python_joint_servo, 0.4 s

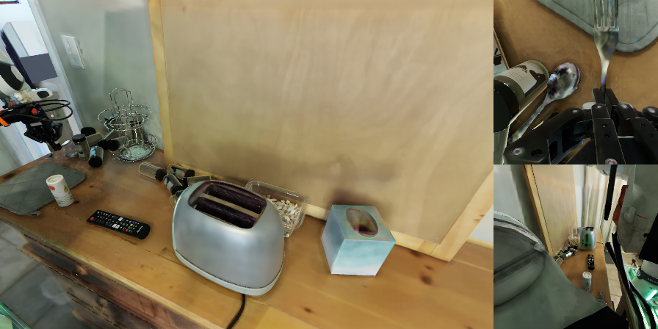R joints 35 26 12 -106 -22 126 25, 470 418 48, 14 -17 -98, -56 80 -22, 6. Camera 86 -562 548, 74 35 -57, 46 -89 5
arm.servo_j([0.607, 0.453, 0.210, -1.852, -0.385, 2.202, 0.440])
arm.gripper.move(0.006)

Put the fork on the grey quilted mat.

arm.servo_j([0.579, 0.216, 0.210, -2.160, -0.342, 2.304, 0.500])
arm.gripper.move(0.000)
